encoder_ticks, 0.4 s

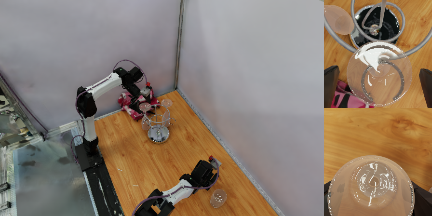R joints 15 115 77 -2 0 -1, 505 -164 79, 72 20 -66, 27 -96 0, 66. L joints 18 101 101 -76 49 71, 375 314 244, 39 -67 -64, -86 -51 1, 92. Camera 88 -442 1174, 31 57 -76, 88 -47 0
2224,3358,2924,2021,2051,2041,66,2249,3199,3202,1187,2602,2852,92

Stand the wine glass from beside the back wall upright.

2223,3360,2919,2025,2049,2042,26,2239,3201,3199,1198,2593,2846,93
